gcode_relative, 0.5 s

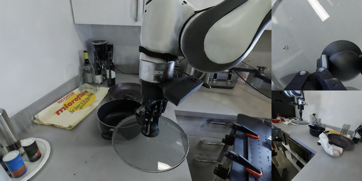R 440 249 207, -2 1 -100, 12 99 0, 47. Camera 290 542 494, 53 -72 -44, -80 -60 3

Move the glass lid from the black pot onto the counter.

G91 G1 X-15.8 Y6.5 Z-106.5 A0.0 B0.0 C0.0 S6.7
